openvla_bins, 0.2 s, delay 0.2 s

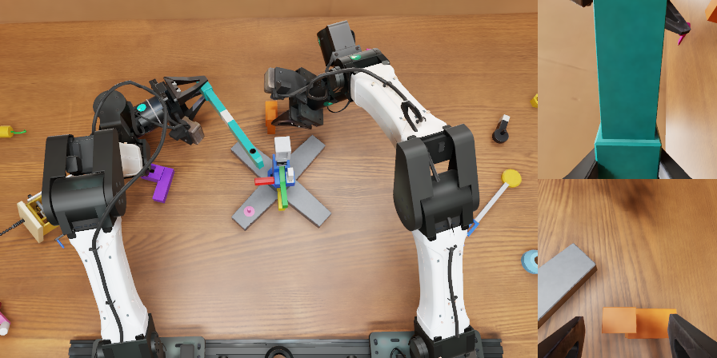R 17 -141 929, -72 20 66, -1 -96 28, 55. L -131 -183 908, 85 -50 16, 13 50 86, 30. Camera 913, 0 -34 -94

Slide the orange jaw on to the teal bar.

125 129 130 128 128 128 146 128 128 128 128 128 128 0
